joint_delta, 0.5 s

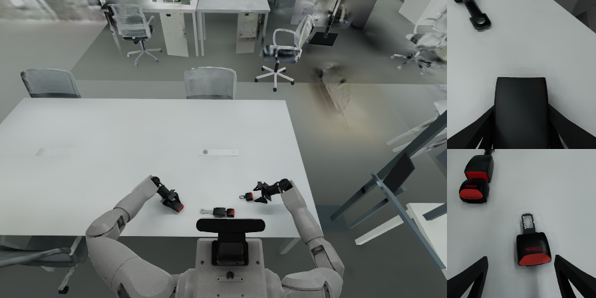R joints -17 -37 24 84 -2 -9 76, 561 -191 71, 2 77 -64, 100 -4 -2, 71. L joints 53 52 -82 -64 30 -36 85, 512 303 22, -45 -62 -65, -81 58 1, 51. Camera -43 25 1311, 62 -1 -79, 0 -100 1

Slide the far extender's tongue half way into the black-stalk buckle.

R497503503491500509500501 L500497500500500500500484
